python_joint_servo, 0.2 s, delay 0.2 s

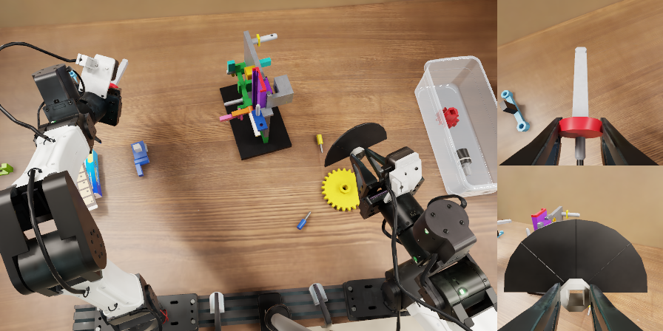R joints 20 9 18 -18 0 -1, 217 -165 239, 92 35 -15, 36 -93 0, 25. L joints 15 98 58 -1 20 29, 456 311 134, 77 -16 -62, -31 -94 -15, 31. Camera -41 47 891, 37 -2 -93, -8 -100 -1
right.servo_j([0.356, 0.157, 0.316, -0.306, -0.007, -0.010])
right.gripper.move(0.025)
left.servo_j([0.262, 1.713, 1.014, -0.023, 0.354, 0.500])
left.gripper.move(0.031)

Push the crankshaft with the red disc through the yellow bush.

right.gripper.move(0.000)
left.servo_j([0.190, 1.698, 1.163, -0.245, 0.572, 0.767])
left.gripper.move(0.000)
